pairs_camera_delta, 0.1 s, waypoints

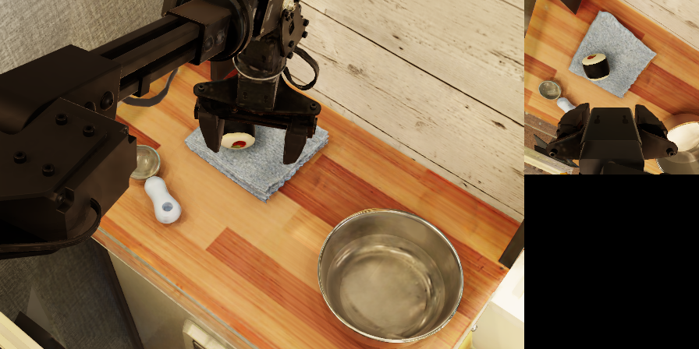R -7 -30 649, -6 55 84, 99 17 -4, 56. Camera 612, 0 -54 -84

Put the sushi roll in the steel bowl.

position x=-7 y=-19 z=+18 rotation rx=+0.3 ry=-2.2 rz=-6.8
